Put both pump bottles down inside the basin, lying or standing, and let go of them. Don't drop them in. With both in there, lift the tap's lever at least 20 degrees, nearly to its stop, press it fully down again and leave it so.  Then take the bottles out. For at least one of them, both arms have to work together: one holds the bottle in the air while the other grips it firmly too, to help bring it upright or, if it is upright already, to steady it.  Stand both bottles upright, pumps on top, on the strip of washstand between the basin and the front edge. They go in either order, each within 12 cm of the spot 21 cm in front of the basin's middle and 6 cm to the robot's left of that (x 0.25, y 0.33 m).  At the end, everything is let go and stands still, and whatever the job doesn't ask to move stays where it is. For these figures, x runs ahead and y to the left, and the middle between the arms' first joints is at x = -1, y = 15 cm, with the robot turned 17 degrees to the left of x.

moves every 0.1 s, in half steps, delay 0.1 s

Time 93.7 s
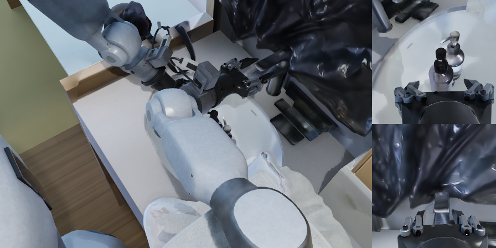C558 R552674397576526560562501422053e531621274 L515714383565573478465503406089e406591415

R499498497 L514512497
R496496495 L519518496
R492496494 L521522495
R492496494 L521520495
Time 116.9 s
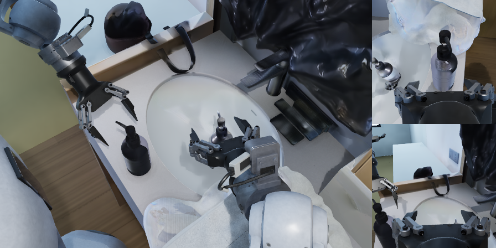C558 R517657345475548584596500528088e515605196 L469685356555569453435500424090e347593406

L503498528500496500500
L512500525499494497500
L520502521498494499500
L522502517498494499500
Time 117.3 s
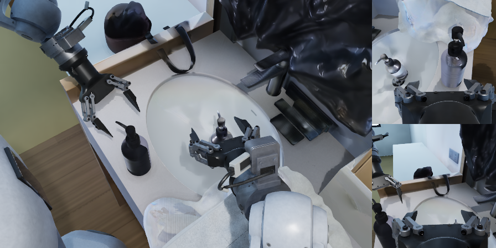C558 R517657345475548584596500528088e515605196 L471685361557569455438499422090e346593406

L523502520
L523504520498494499500
L524504521498494499500
L522502517498494499500
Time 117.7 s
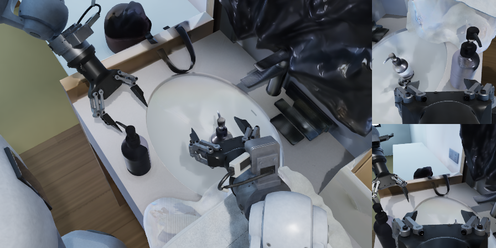C558 R517657345475548584596500528088e515605196 L476685365559568456441499419090e348596408

L519502515
L520504513500496500500
L523506516500494500500
L523508516498494499500
